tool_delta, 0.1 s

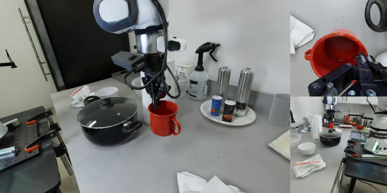R 15 230 405, -1 100 -1, -50 0 87, 4. Camera 409, -4 44 90, 100 9 0

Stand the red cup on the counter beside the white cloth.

R490491544500498500496
